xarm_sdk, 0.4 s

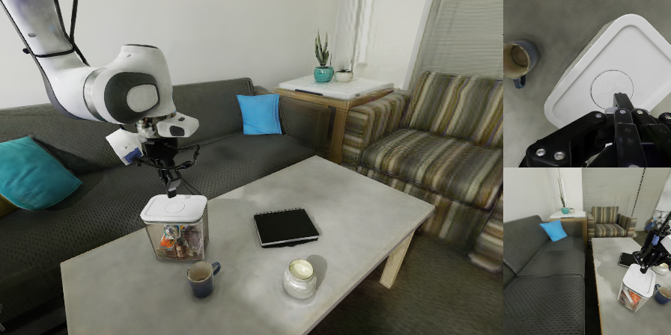R 551 190 205, -1 2 -100, 20 98 1, 0. Camera 298 -333 572, 64 60 -48, 67 -74 -2
arm.set_servo_cartesian([550.7, 190.3, 205.1, 179.2, -0.8, 168.7])
arm.set_gripper_position(0)

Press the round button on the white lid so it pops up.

arm.set_servo_cartesian([557.1, 189.7, 202.8, 179.8, 0.1, 168.5])
